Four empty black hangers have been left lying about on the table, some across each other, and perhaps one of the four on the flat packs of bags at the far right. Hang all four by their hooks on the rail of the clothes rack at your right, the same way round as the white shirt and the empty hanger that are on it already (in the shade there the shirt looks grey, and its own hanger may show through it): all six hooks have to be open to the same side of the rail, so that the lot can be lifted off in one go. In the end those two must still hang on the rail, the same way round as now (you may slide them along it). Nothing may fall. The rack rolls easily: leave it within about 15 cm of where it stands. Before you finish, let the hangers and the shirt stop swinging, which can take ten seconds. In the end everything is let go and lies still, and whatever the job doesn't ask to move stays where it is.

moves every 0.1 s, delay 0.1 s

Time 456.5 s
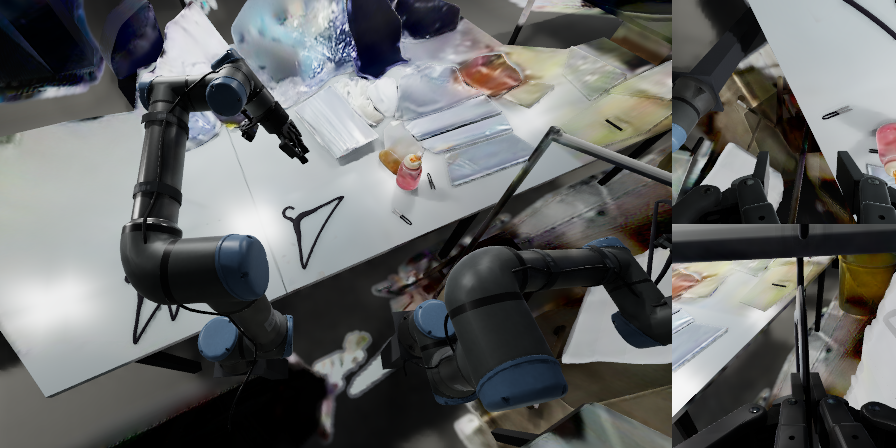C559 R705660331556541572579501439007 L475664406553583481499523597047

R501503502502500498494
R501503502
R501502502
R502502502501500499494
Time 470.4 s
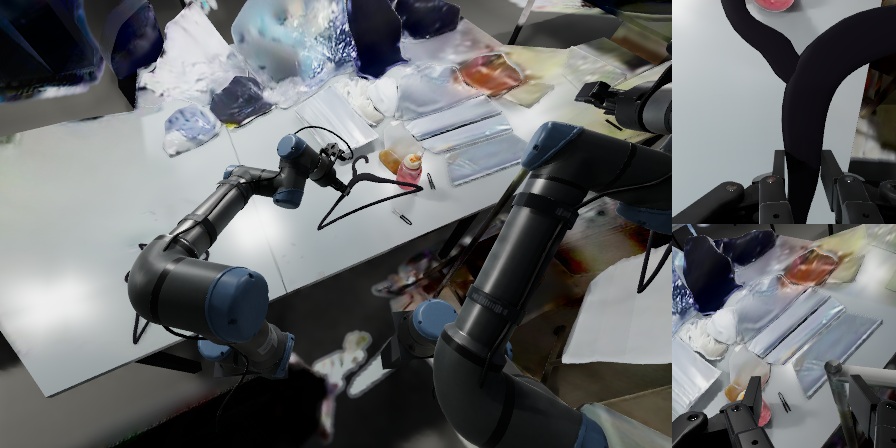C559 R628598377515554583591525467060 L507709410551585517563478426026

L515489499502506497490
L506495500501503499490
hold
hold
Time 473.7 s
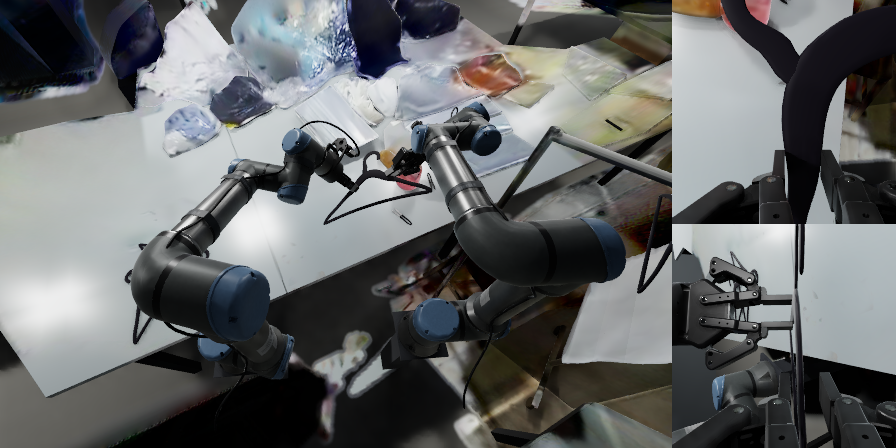C559 R539689407421556476554583516022 L513705410554582516556478420026

R497501499
R497501499
R497502498
R497501498
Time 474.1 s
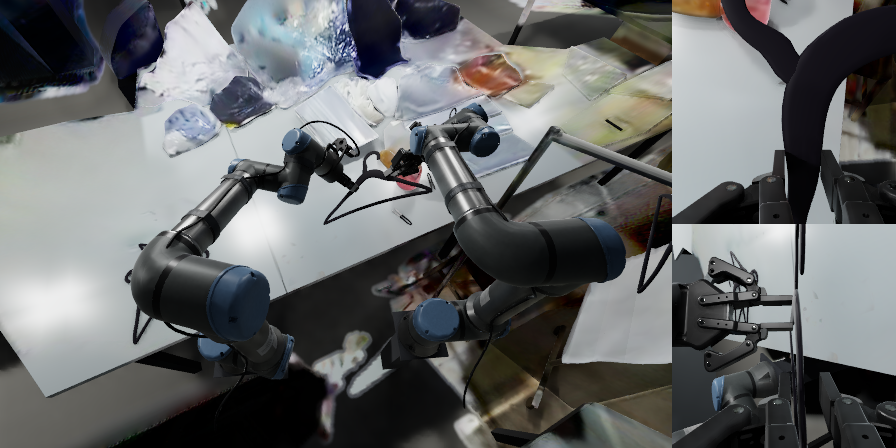C559 R538689407421556476554583516022 L513705410554582516556478420026

R497501499
R497501499
R497501499
R497501498
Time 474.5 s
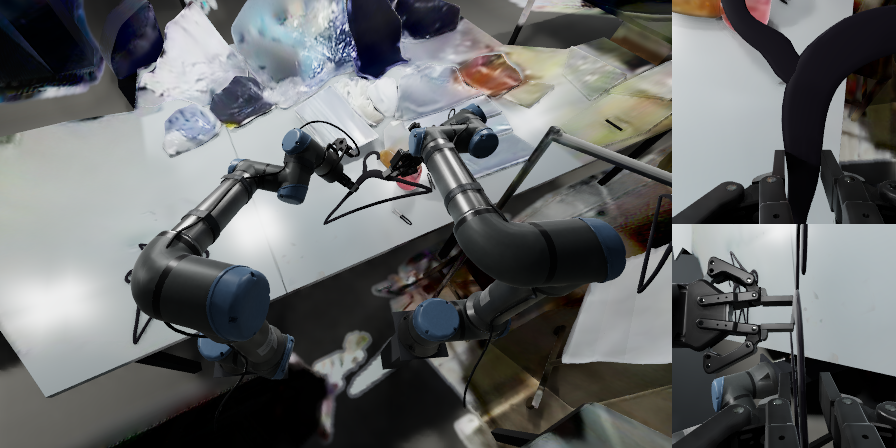C559 R537690407421556476554583516022 L513705410554582516556478420026

R497501499
R497501499
R498501499
R498501499500500500479
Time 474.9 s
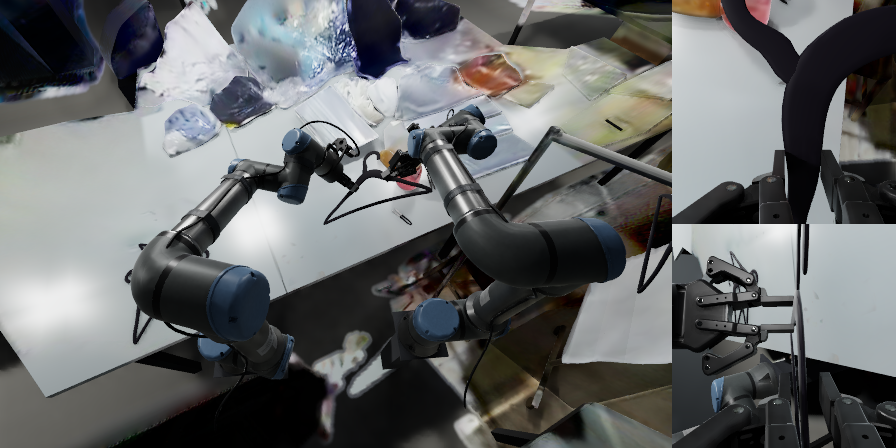C559 R536690407421556476554583516022 L513705410554582516556478420026

R498501499500500500479
R498500499500500500481
R499500499500500500495
R499500499500500500495
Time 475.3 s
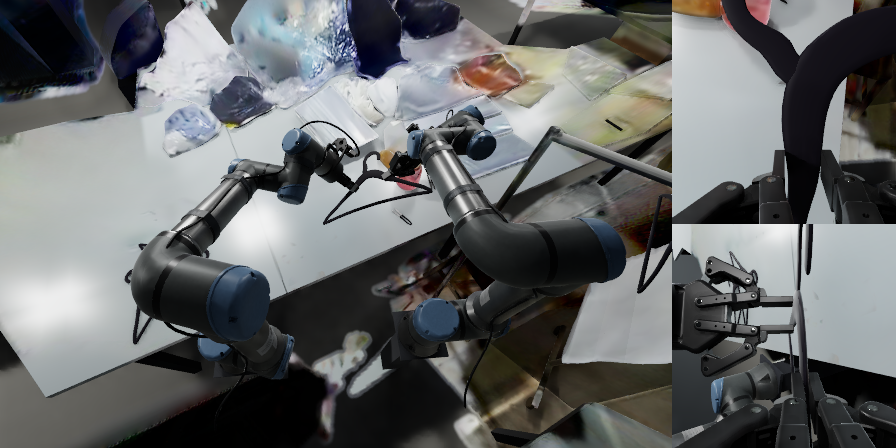C559 R536691407421557476554582516006 L513705410554583516556478420026

R499500499500500500495
L500500500500500500522
L501500500500500500522
L501500500500500500522
L500500500500500500516
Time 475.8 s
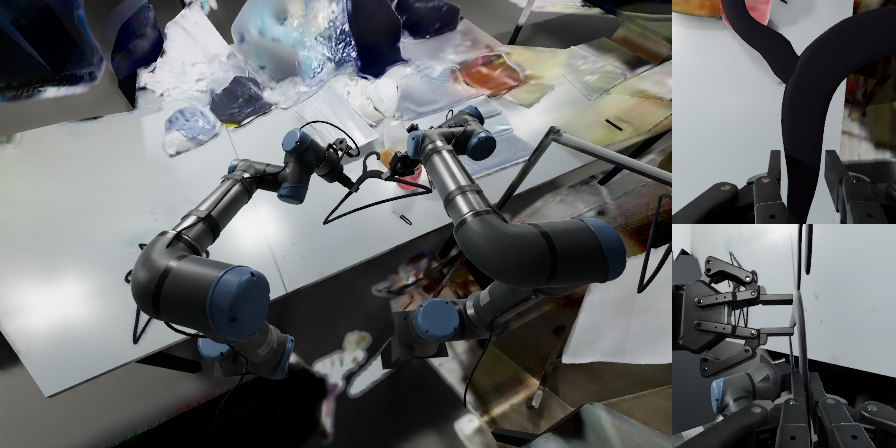C559 R536691407421557476554582516006 L513705409554583516556478420037

hold
hold
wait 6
L497493499
L494486498
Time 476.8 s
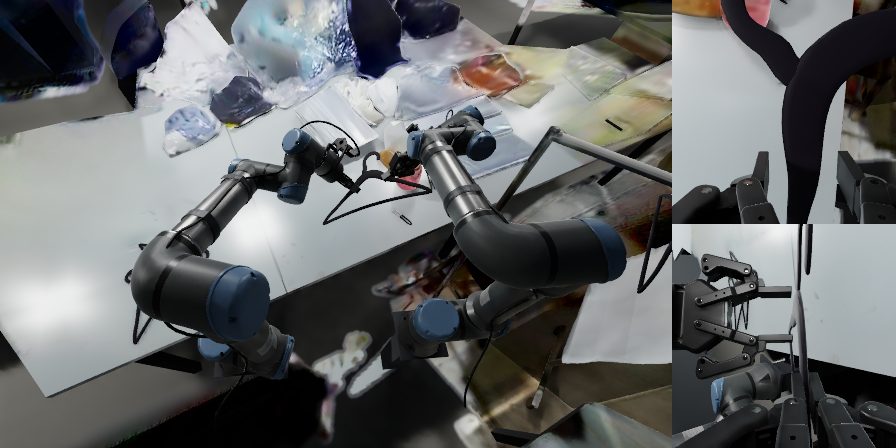C559 R536690406421557476554582516006 L513705409554583516556478420047

L489472497
L486463497
L479459494
L475461492
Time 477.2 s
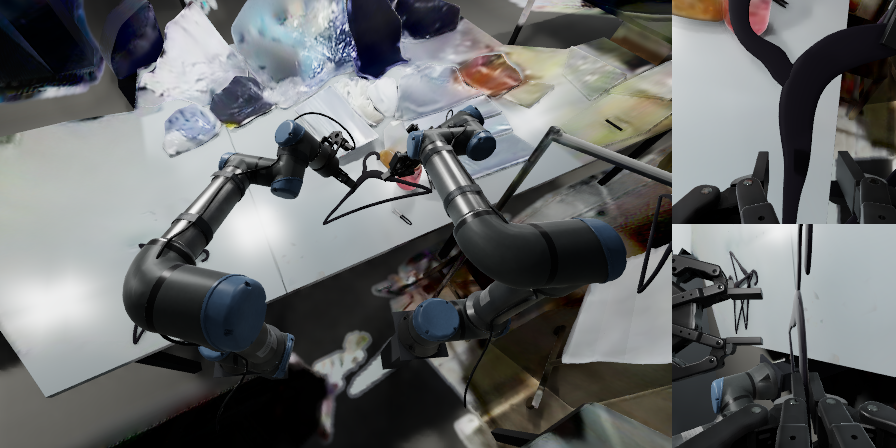C559 R536690406421557476554582516006 L508696408554583515556478420047

L472464490
L473463490
L472464489
L472463489
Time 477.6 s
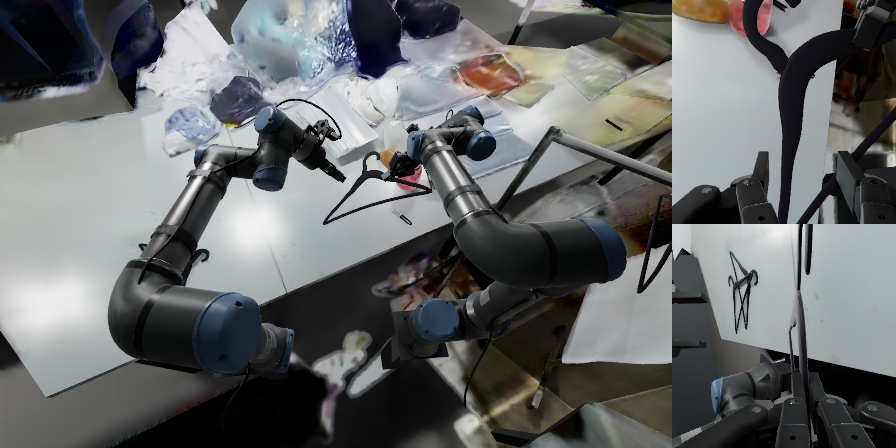C559 R536690406421557476554582516005 L499683404554583515556478420047

L472464490
L472464490
L478471492
L483477493
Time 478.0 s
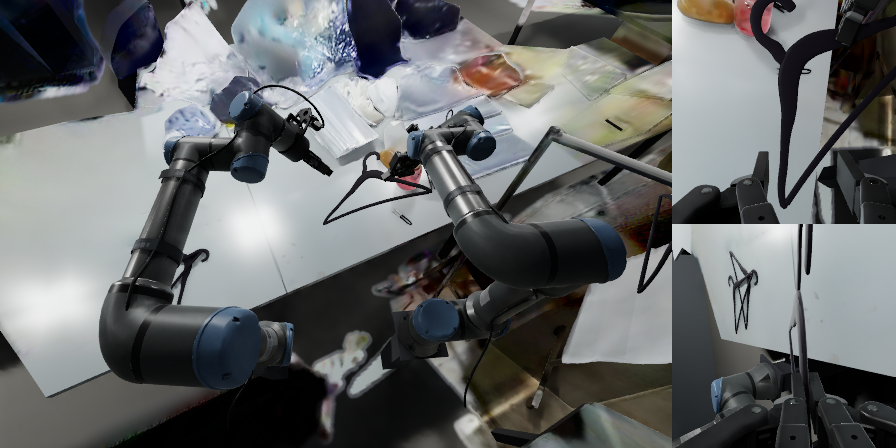C559 R536690406421557476554582516005 L489670400554583515556478420047

L492488497
L496494499
hold
hold
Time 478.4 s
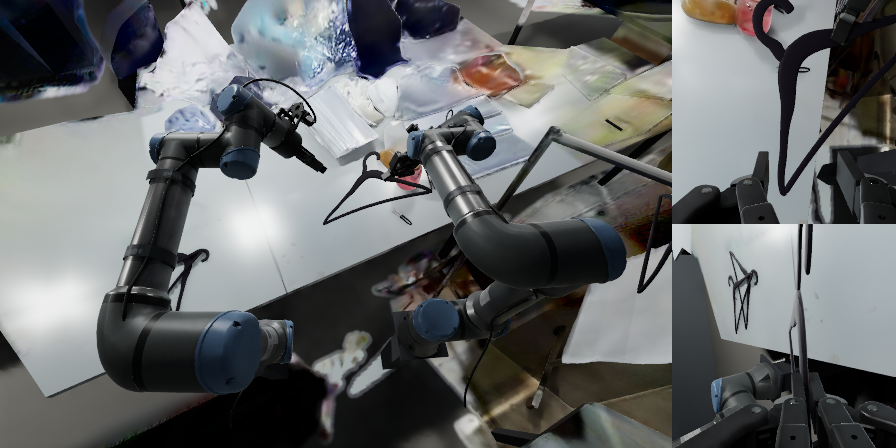C559 R536690406421557476554582516005 L485666399554583515556478420047

R507501496499501498495
R523502485498505493495
R547506469497511485495
R568510452496518478495
R583515440495523473495
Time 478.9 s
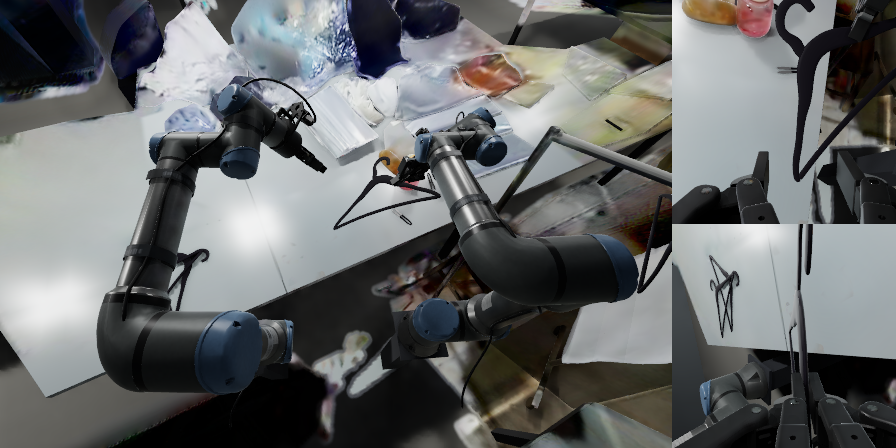C559 R546692399426565481565576509005 L485666399554583516556478420047

R591519430494529471495
R592522425495533470495
R588523422495536470495
R579522425496535472495
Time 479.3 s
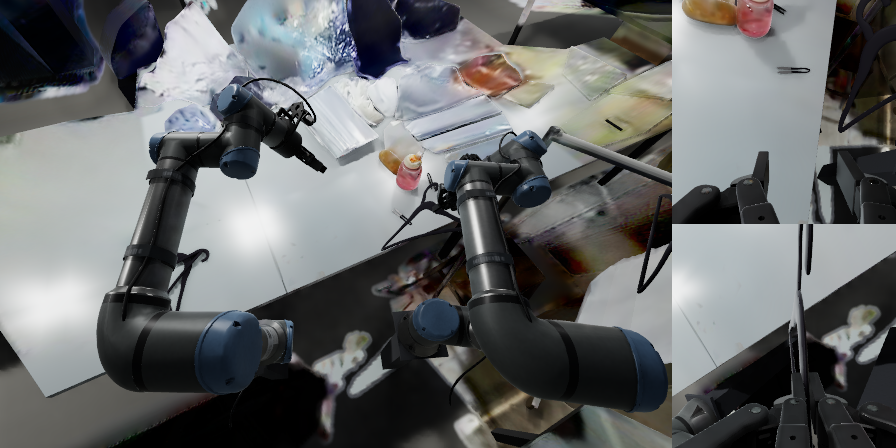C559 R579699375451587499585547477005 L485666399554583516556478420047

R567520433497532476495
R551516447499526482495
R532510466499517489495
R514504485500508495495
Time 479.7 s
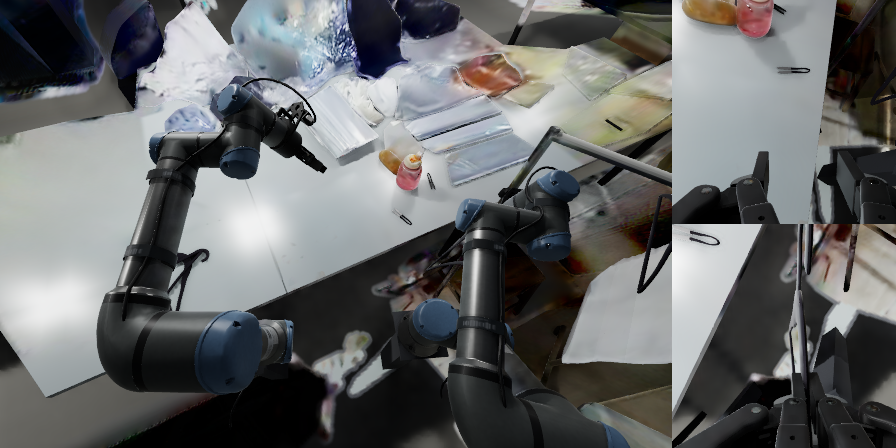C559 R603706353480597510580522444005 L485666399554583516556478420047

R504501497
hold
hold
hold
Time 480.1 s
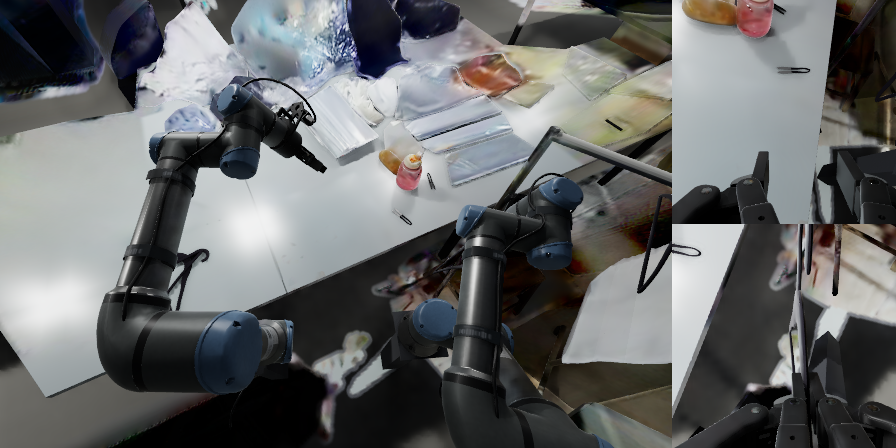C559 R605706350483598511578520441005 L485666399554583516556478420047

R506496503501500499495
R520484512504501498495
R543466522508502495495
R568450529512503491495
R591439528514503487495
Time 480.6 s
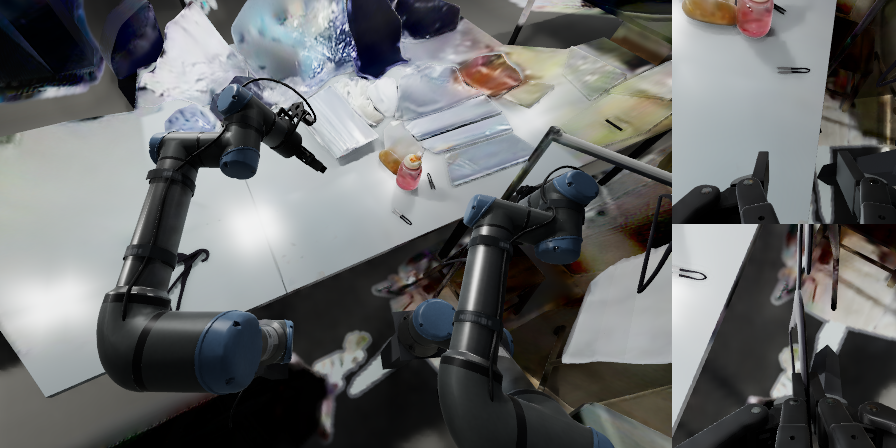C559 R614699356487598518578521441005 L485666399554583516556478420047

R611433520514503483495
R625431506512504481495
R630434490510505479495
R626441475507505479495
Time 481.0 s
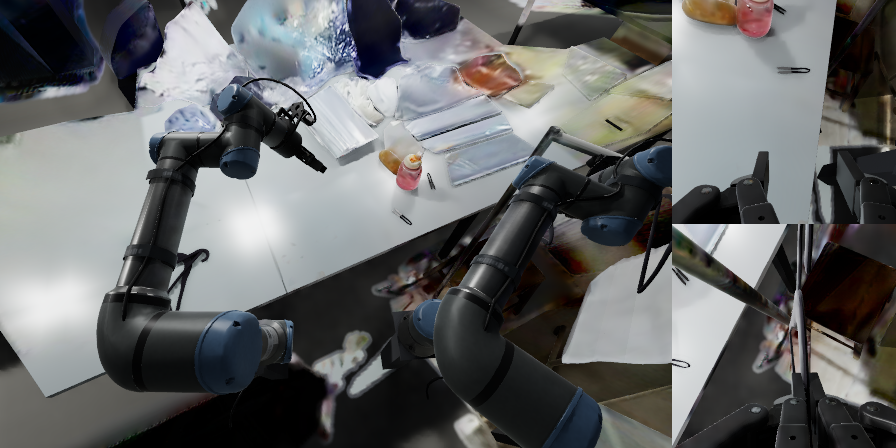C559 R654675363508594534579515441005 L485666399554583516556478420047

R611451465504505481495
R587462464501504485495
R554476474500503490495
R524489488500501495495
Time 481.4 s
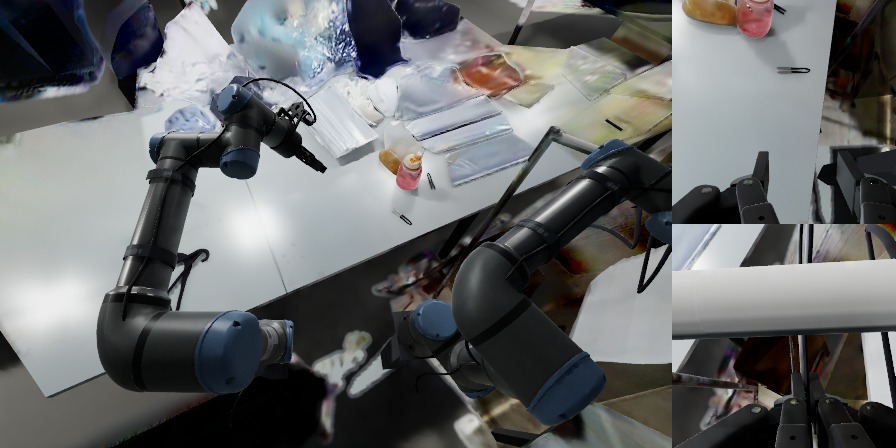C559 R692658353530587538577501437005 L485666399554583516556478420047

R506497497
hold
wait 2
R499493498502500498495
R497487496503500497495
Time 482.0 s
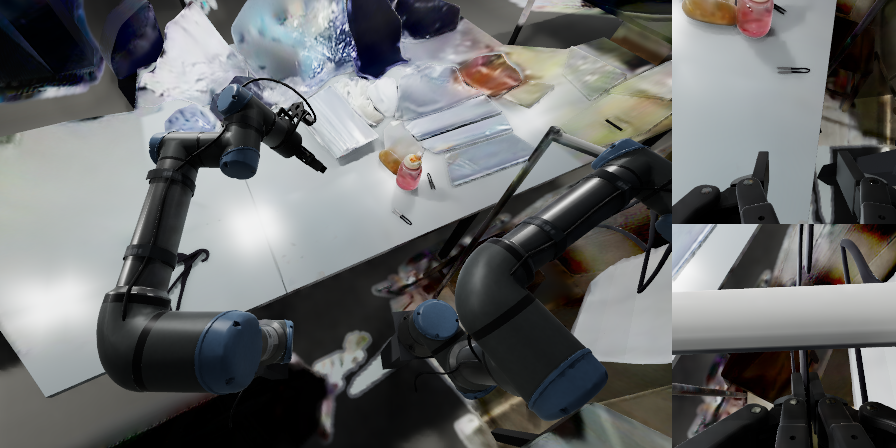C559 R696656351533586538577499436005 L485666399554583516556478420047

R494484493505500496495
R493486493505500496495
R493491493505500496495
R494494494504500496495
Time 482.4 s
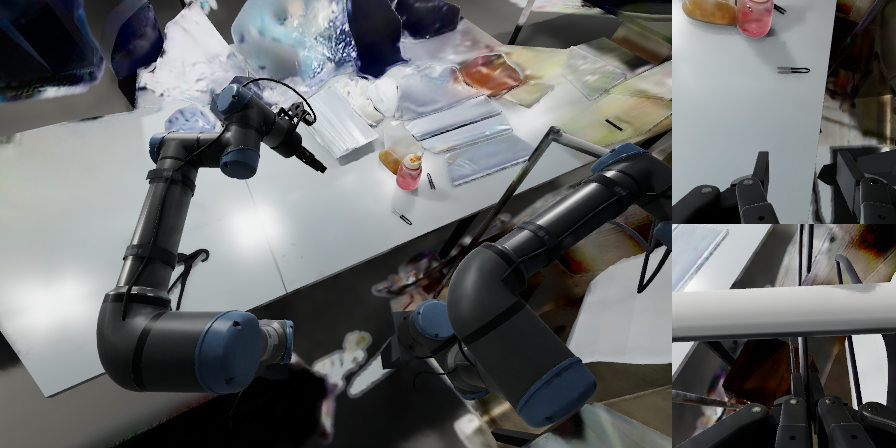C559 R694651349537582543577499436005 L485666399554583516556478420047

R494497493504500496495
R494497493504500496495
R495500494505500496495
R496503496505500496495
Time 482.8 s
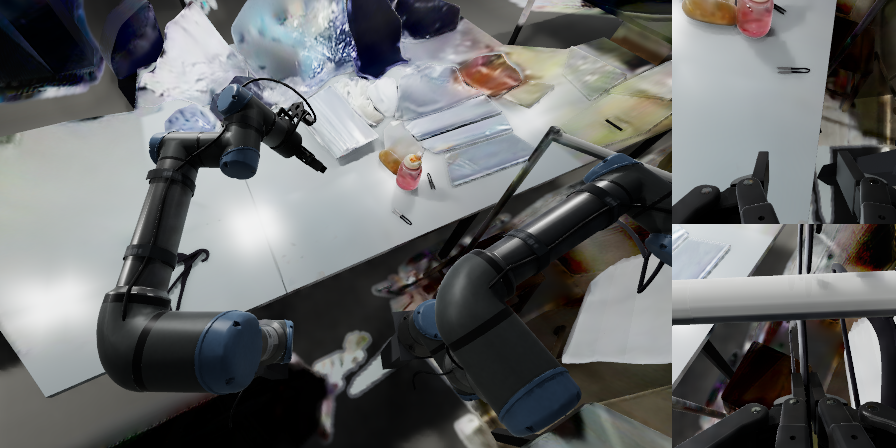C559 R692650346541578548577499436005 L485666399554583516556478420047

R497505497506500495495
R496505497506500495495
R497505496506500495495
R497505496506500495495
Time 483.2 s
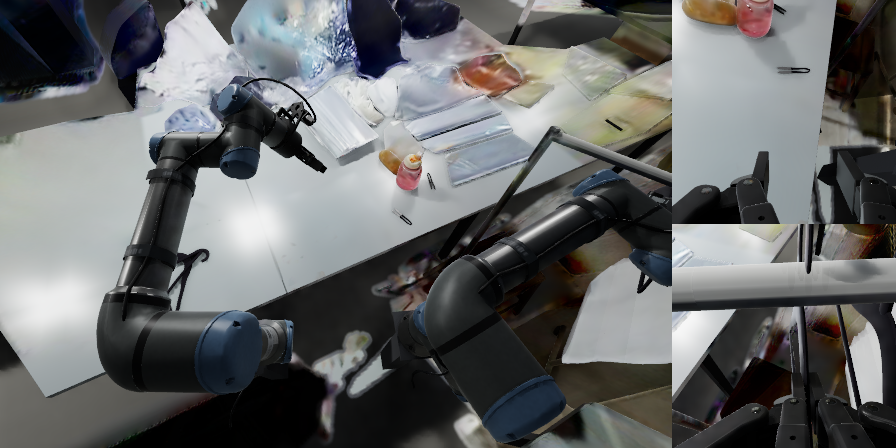C559 R691651345545571553577499436005 L485666399554583516556478420047

R498506498506500495495
R498508499507500494495
R499506500505500496495
R500506500505500496495
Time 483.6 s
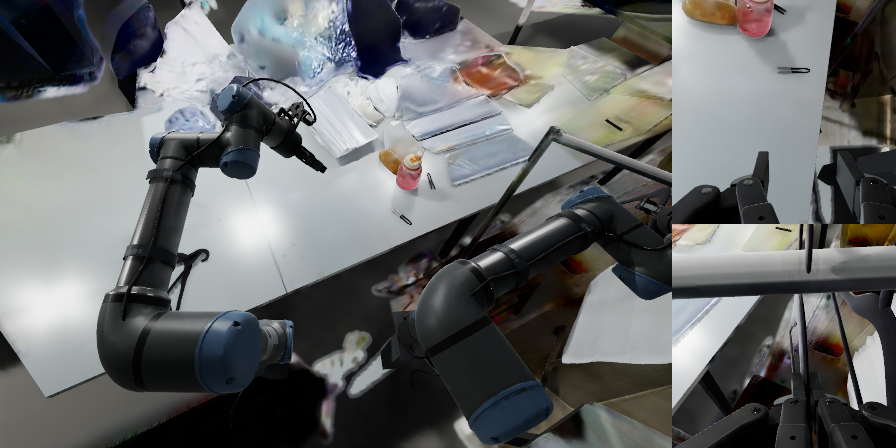C559 R691653344550564559577499436005 L485666399554583516556478420047

R500506501505500496495
R500507500505500496495
R500506501503500497495
R501505501502500498495
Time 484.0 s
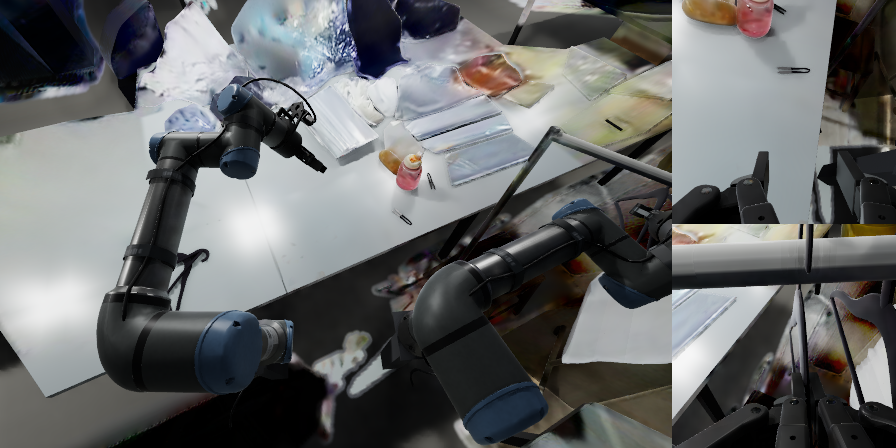C559 R691655345553558563577499436005 L485666399554583516556478420047

R501507502502500498495
R501506501503500498495
R501505501
R501505501502500499495
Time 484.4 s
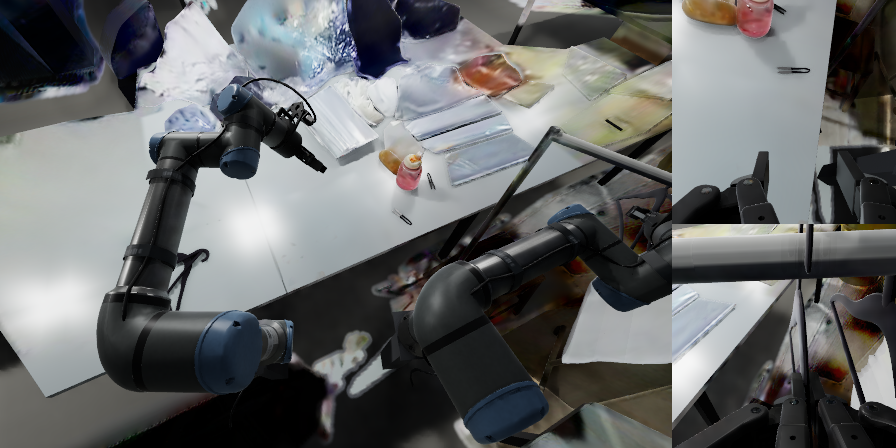C559 R691657345554554564577499436005 L485666399554583516556478420047

R500504501
R500504501501500499495
R501503501
R501504501502500499495
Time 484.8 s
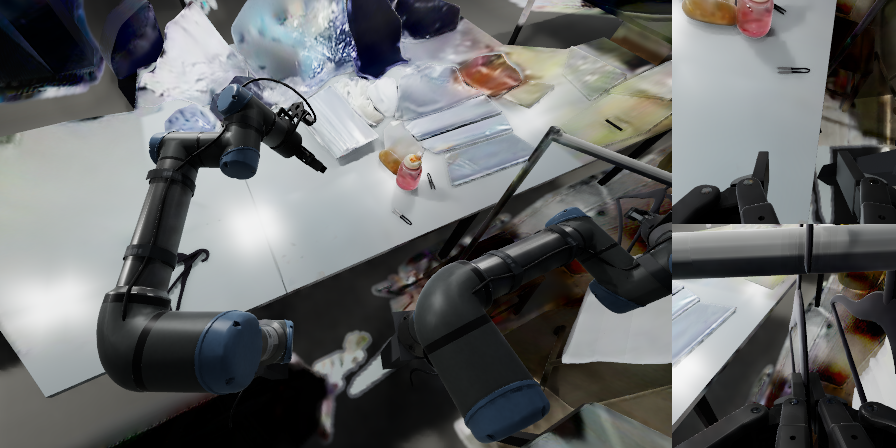C559 R692658345555552565577499436005 L485666399554583516556478420047

R501504501
R500504501502500499495
R500503501
R500504501
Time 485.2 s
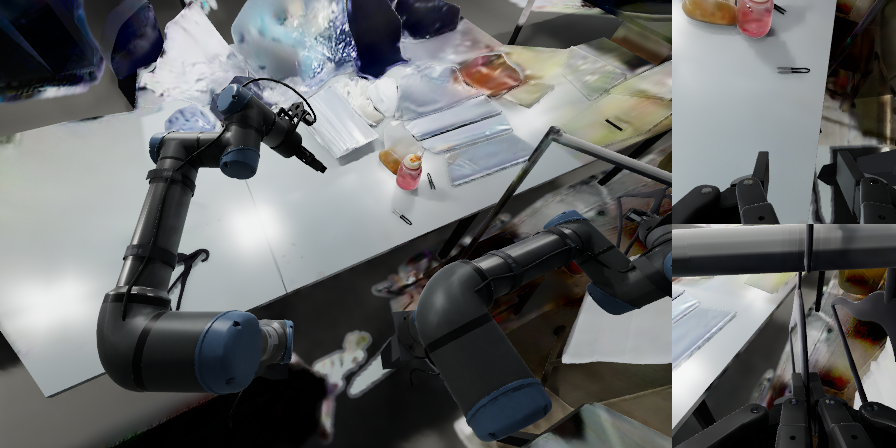C559 R692659346556550566577499436005 L485666399554583516556478420047

R501503501501500499495
R501504502
R501504502502500499495
R500504501
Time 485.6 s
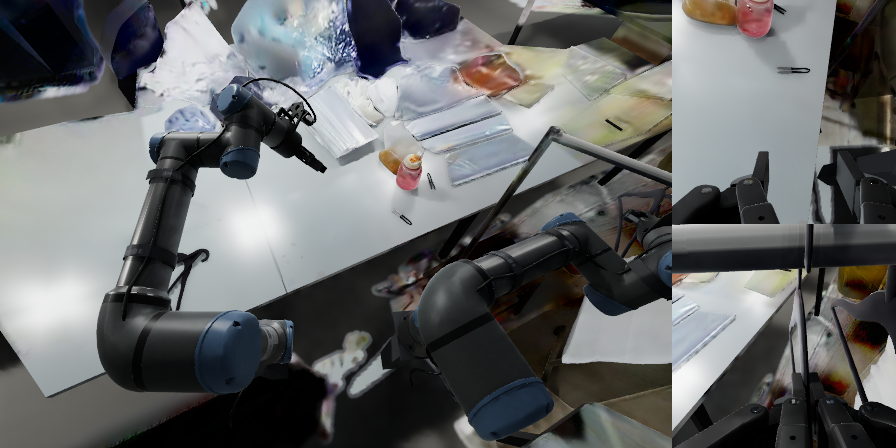C559 R692660346556549567577499436005 L485666399554583516556478420047

R500503501
R500502500
hold
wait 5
R500500500500500499540
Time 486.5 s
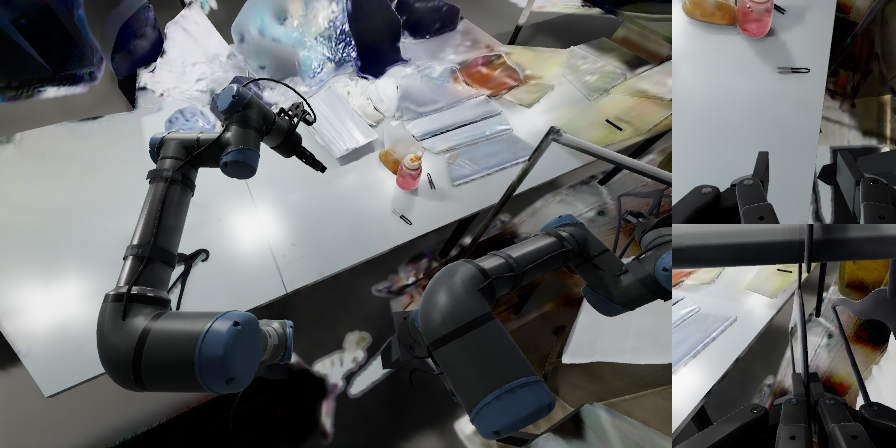C559 R692661346556548567577500436005 L485666399554583516556478420047

R500500500500500499540
R500500500500500499540
R500500501500500500540
R500500501500500500529
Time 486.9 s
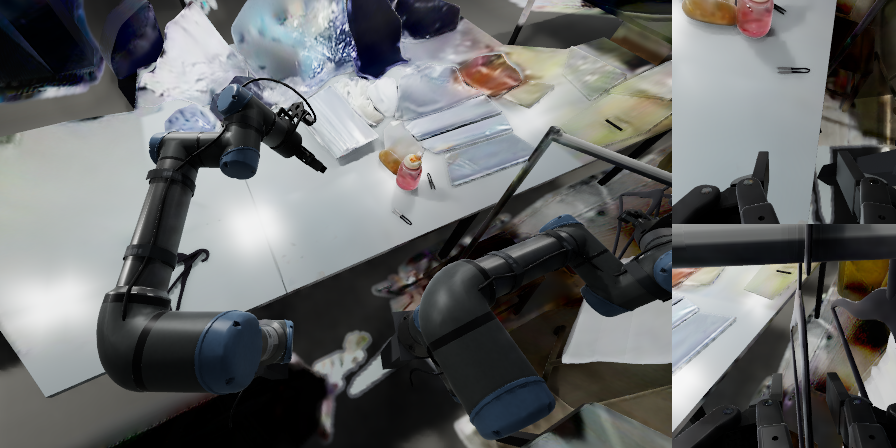C559 R692661346557548567577499436038 L485666399554583516556478420047

R500500500500500500516
hold
hold
hold
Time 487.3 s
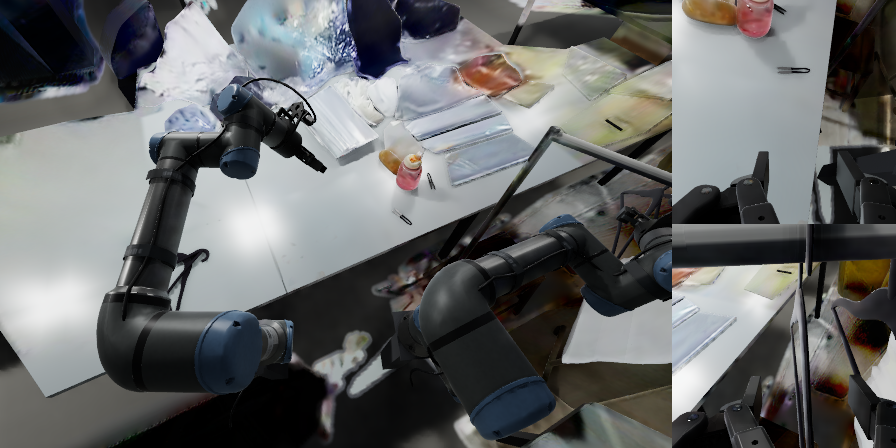C559 R692661346557548567577499436060 L485666399554583516556478420047

hold
hold
hold
hold
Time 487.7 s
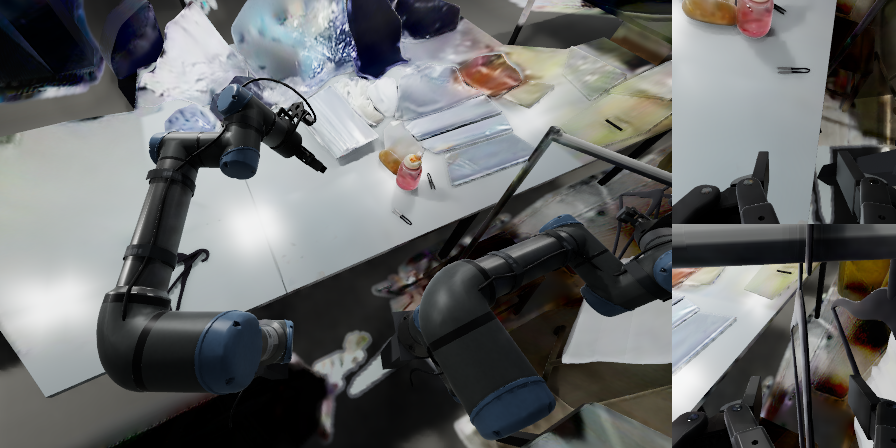C559 R692661346557548567577499436060 L485666399554583516556478420047

hold
R496496496
R492492491
R483483481
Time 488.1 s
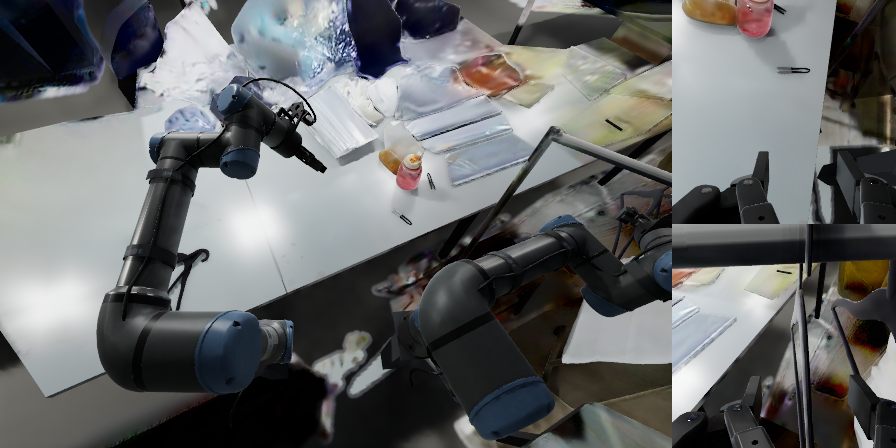C559 R692660346557548567577499436060 L485666399554583516556478420047

R478477475
R476474474
R479477477
R470475495499497503500
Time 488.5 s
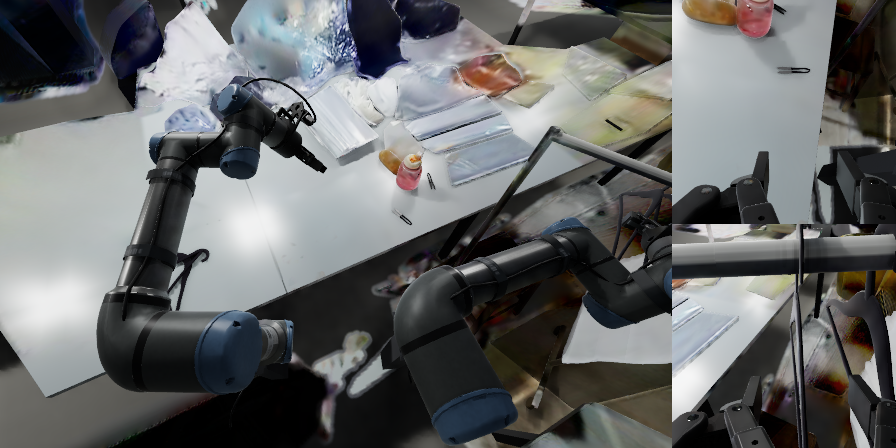C559 R685652337557548567577499436060 L485666399554583516556478420047

R460471511498494505500
R451466524497492507500
R452467523497493507500
R452467523497493507500
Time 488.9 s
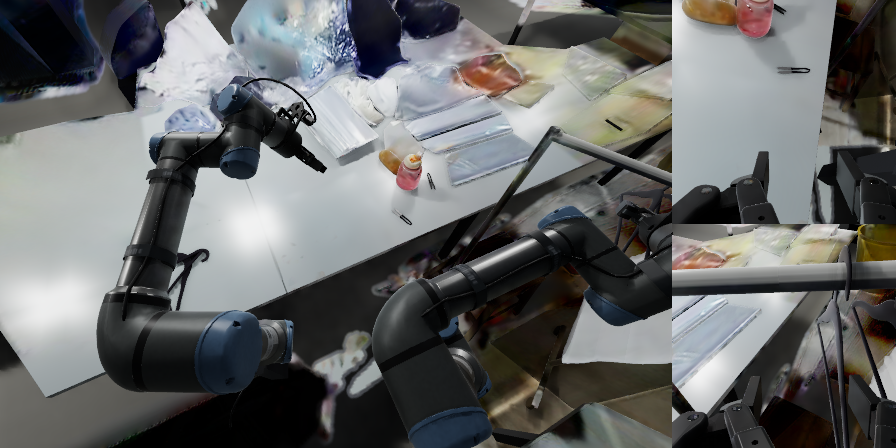C559 R670642340549553570581503441060 L485666399554583516556478420047

R452468523497492507500
R451467524496492507500
R451467523496492507500
R451467523496492507500
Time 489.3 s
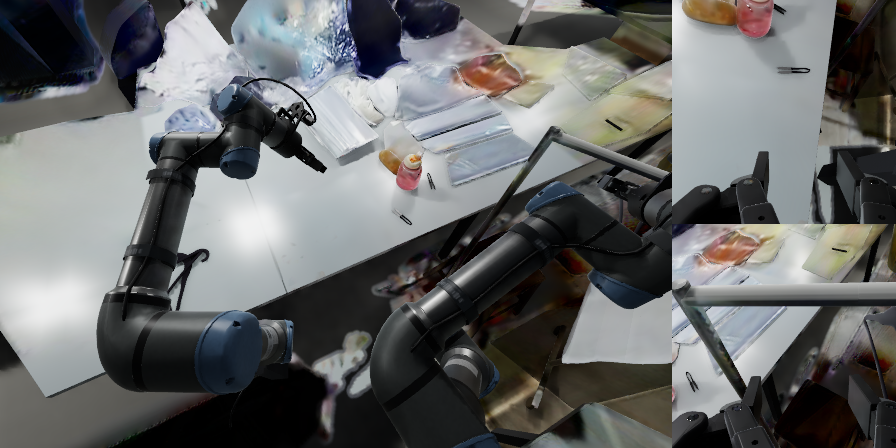C559 R652630348537560571586508449060 L485666399554583516556478420047

R452468523497492507500
R452468523497493507500
R452468523497493507500
R452467522497492507500
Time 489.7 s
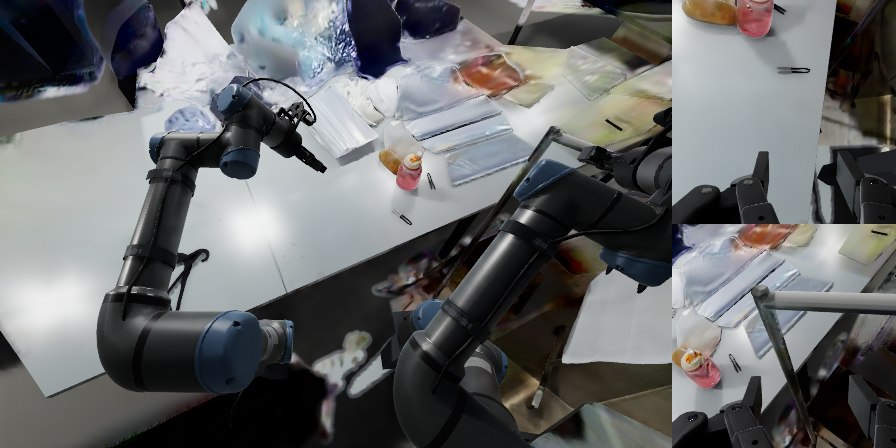C559 R635619356524566571589513457060 L485666399554583516556478420047

R452467523497492507500
R470480515498495504500
R487492507
hold
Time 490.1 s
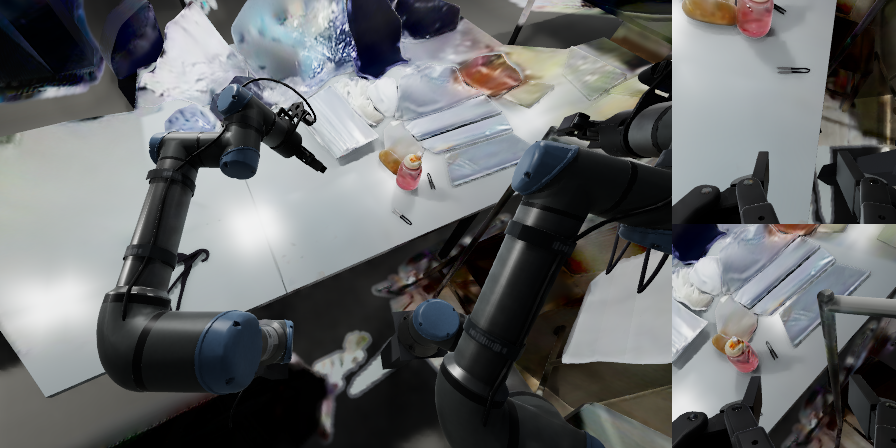C559 R620609362514569571592518464060 L485666399554583516556478420047

hold
hold
L495503504
L481513516502499502500
L458529532504498505500
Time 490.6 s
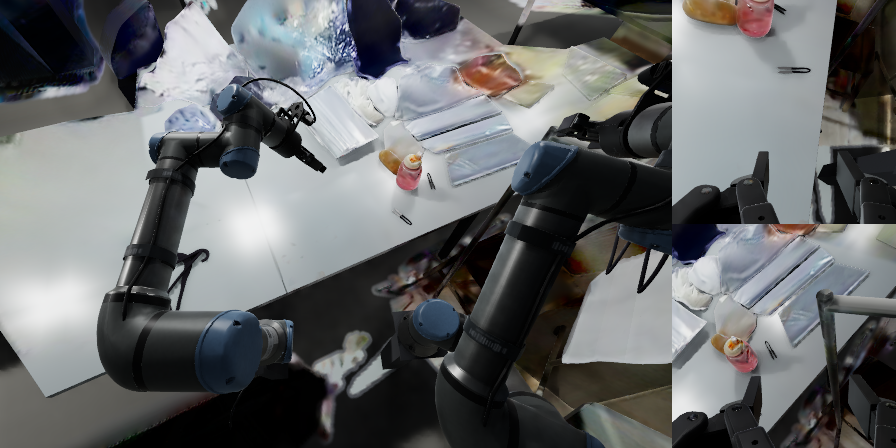C559 R620609362514570571592518464060 L484667400554583516556479420047

L433545545505497509500
L408558551505497512500
L387569550505498515500
L367579542504498516500
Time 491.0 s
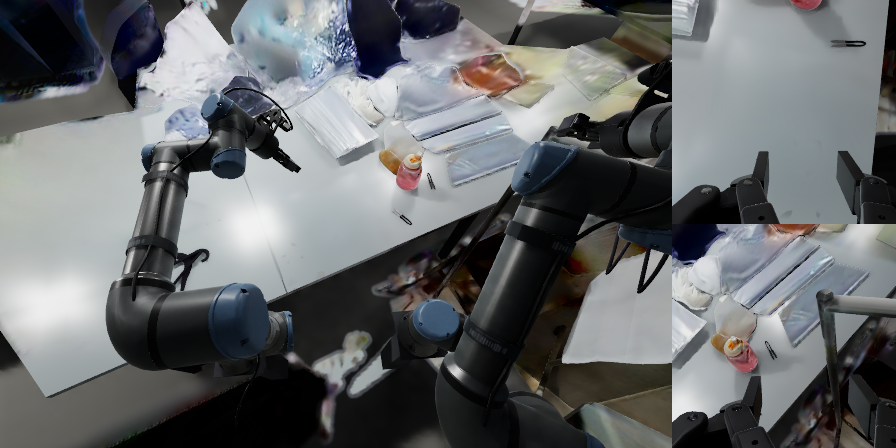C559 R620609362514570571592518464060 L458683415543587522561490421047

L411552523502499511500
L402555512500499511500
L385564501499499513500
L397558499499499511500
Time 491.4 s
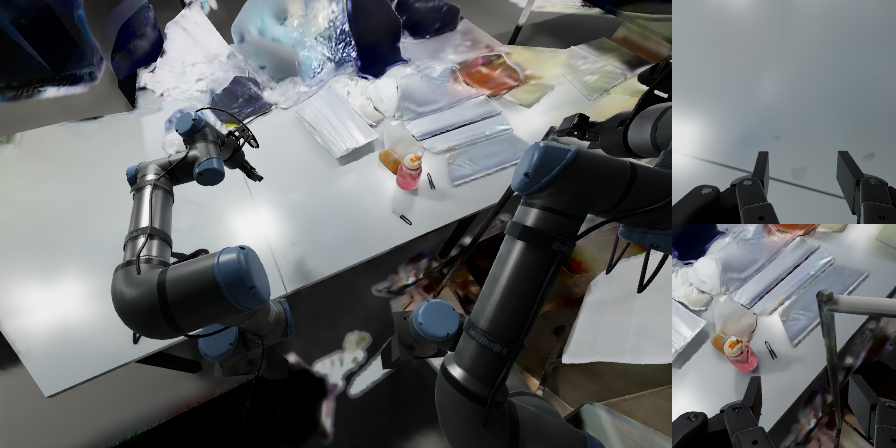C559 R620609362514570571592518464060 L419706422528593525562502422047

L400557485497500511500
L390563469495501512500
L403555471495500510500
L413551460495500508500
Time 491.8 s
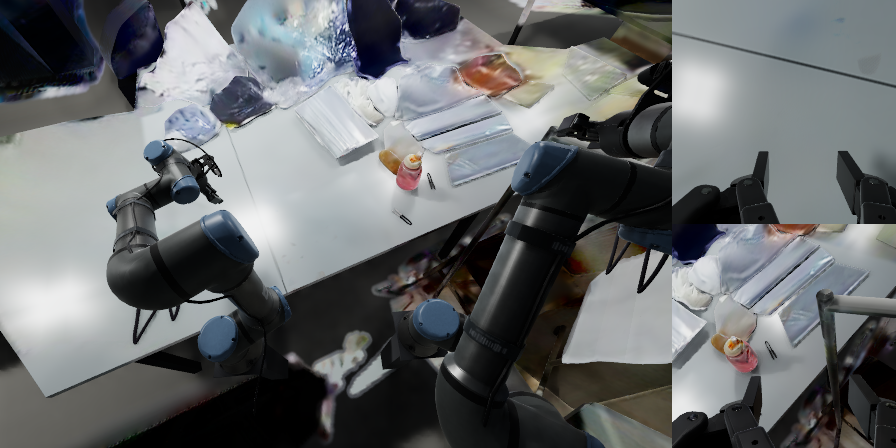C559 R620609362514570571592518464060 L378729415514597520562508422047

L411554447493501508500
L422548451494501507500
L436542448493501505500
L441542441493501504500
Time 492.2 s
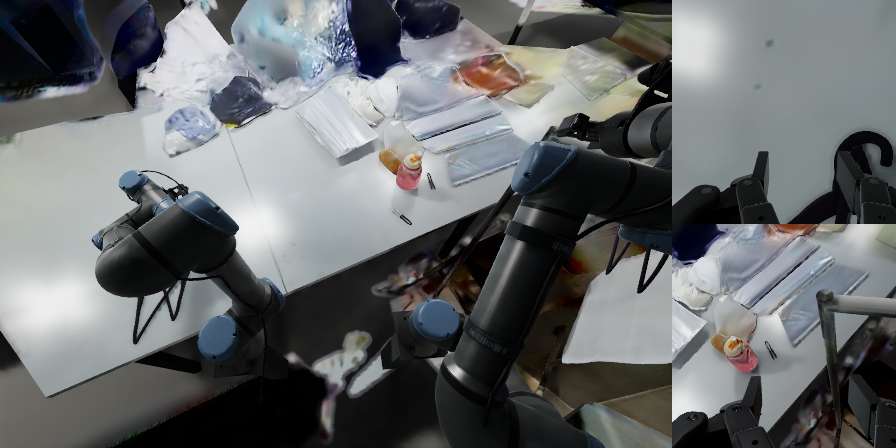C559 R620609362514570571592518464060 L350746398505599513560507421047

L430552421491501505500
L450541432492502503500
L466530447494501502500
L480518467496501501500
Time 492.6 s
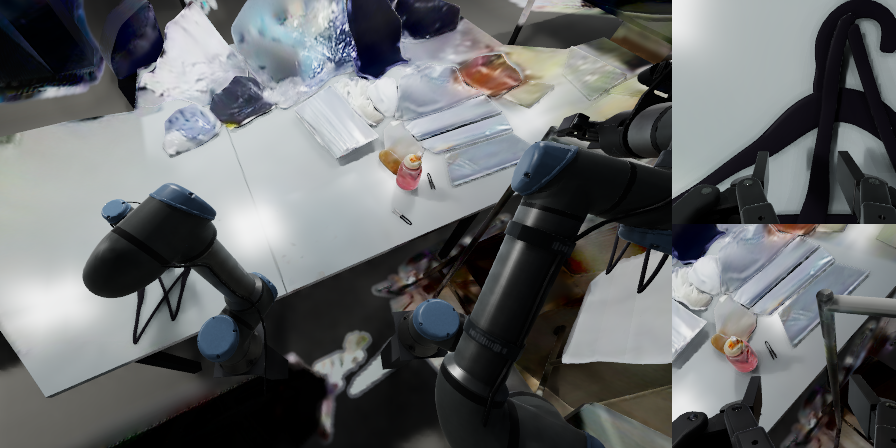C559 R620609362514570571592518464060 L330762373501600503559502419047

L492508485
L499502497
hold
hold
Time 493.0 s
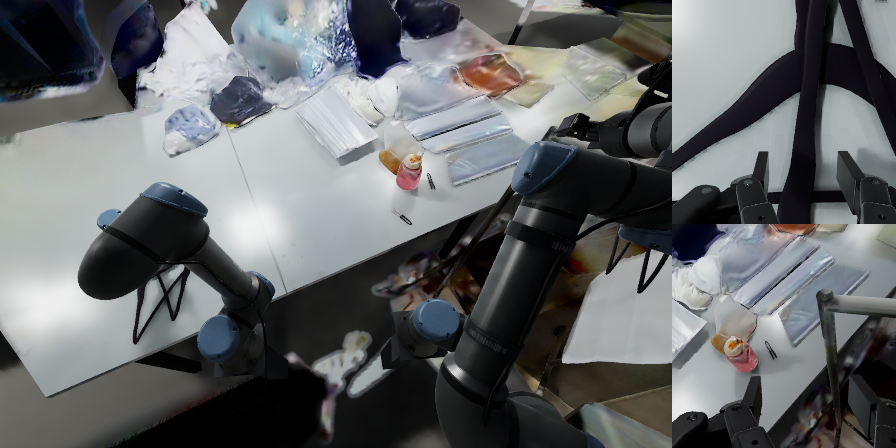C559 R620609362514570571592518464060 L327765367500600500559500419047

hold
L501505499500500500492
L503511499500501500492
L503515499500501500492
L502514499
L501510500
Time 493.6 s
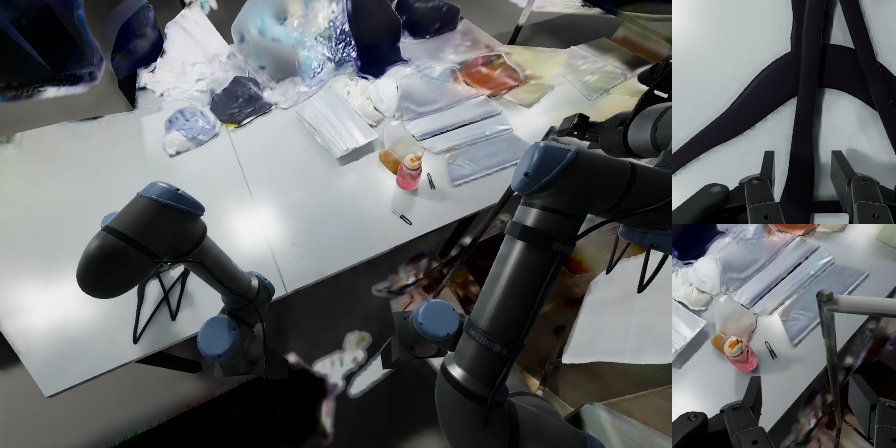C559 R620609362514570571592518464060 L327769366500600500558500419039

L501507500
L500505500
L500505500
L500504500
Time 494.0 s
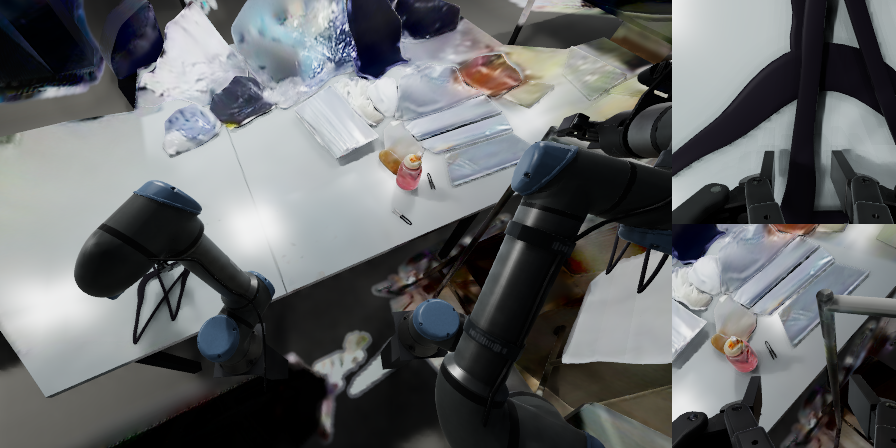C559 R620609362514570571592518464060 L327771366500600500558500419039

L500503500
L500502500500501500460
L500501500500501500460
L500500500500500500460
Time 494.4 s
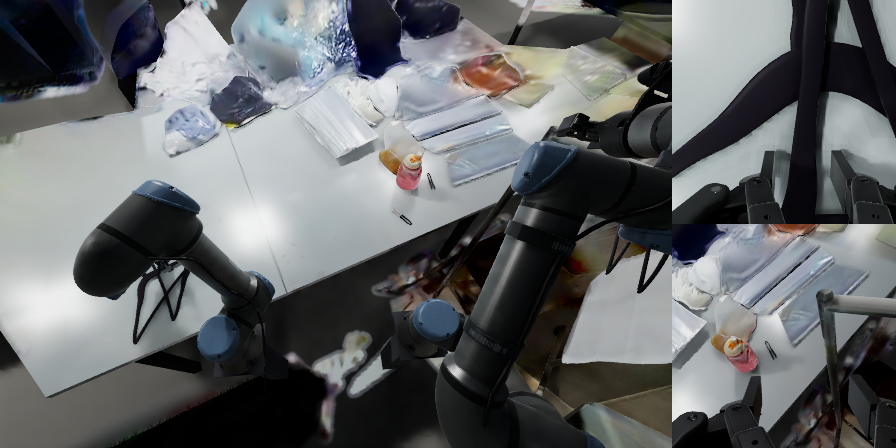C559 R620609362514570571592518464060 L327772366500600500558500418032

L501500500500500500475
L501500500500500500479
L500500500500500500479
L500500500500500500479
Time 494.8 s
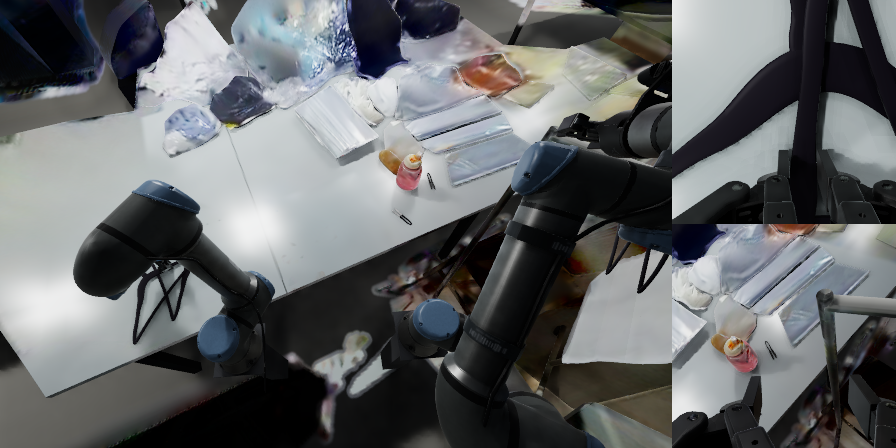C559 R620609362514570571592518464060 L328772366500600500558500418020

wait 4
L500491500
L500483500
L505469502499497500490
L511462504497494500490
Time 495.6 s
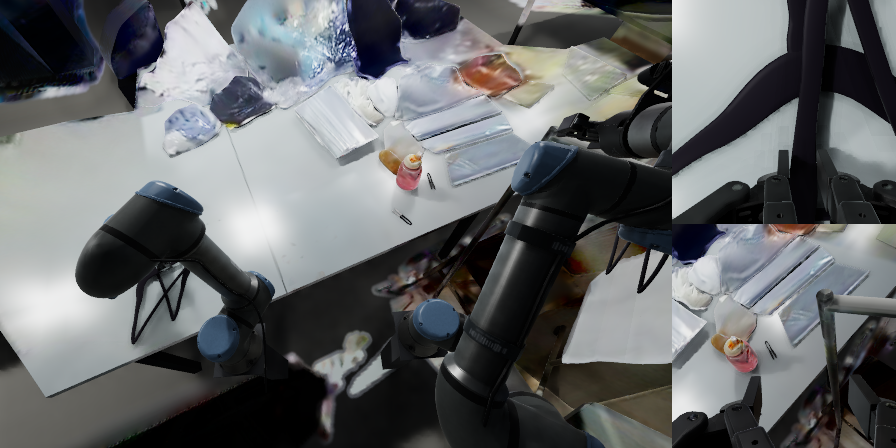C559 R620609362514570571592518464060 L328769366500600500558500418020

L528457507495489500490
L540459509494486500490
L550462511493484500490
L550464512493484500490
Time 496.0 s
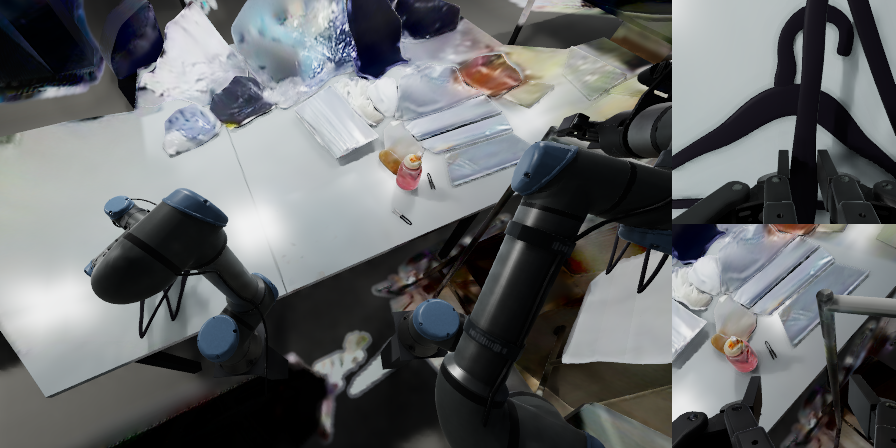C559 R620609362514570571592518464060 L339754369502600493568494427020

L552465512493484501490
L552465512493484501490
L552465512493484500490
L552465513493484500490
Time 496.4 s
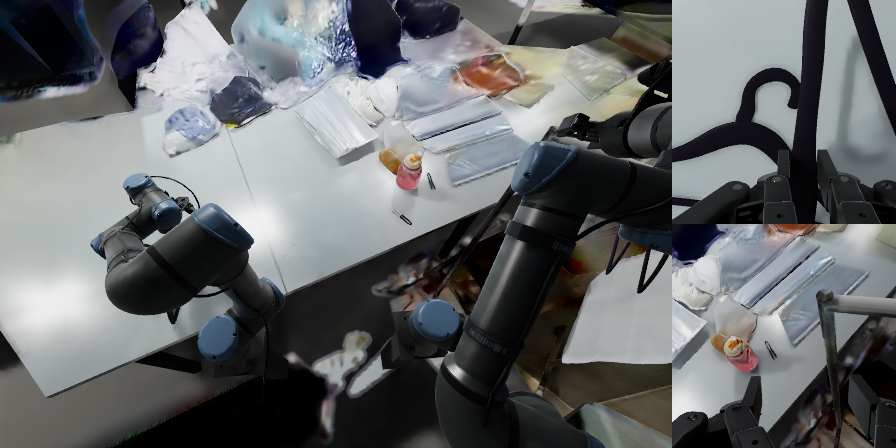C559 R620609362514570571592518464060 L358742374504599485582488444020

L552465512493484500490
L553465513493484500490
L552466512493484500490
L553466513493484500490
